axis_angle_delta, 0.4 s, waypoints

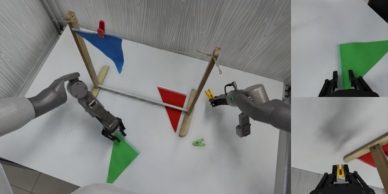R 549 -132 75, 30 30 -91, -70 71 0, 15. L 295 180 38, -31 -68 -66, -91 41 0, 25. Camera 134 23 897, 38 13 -92, 31 -95 0

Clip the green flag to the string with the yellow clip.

right position: 0.4 -0.4 1.5; rotation: 0.43 0.30 0.85 0.1; gripper: 1.1
left position: -0.1 -0.1 -1.9; rotation: 0.74 -0.64 0.20 0.1; gripper: 2.5
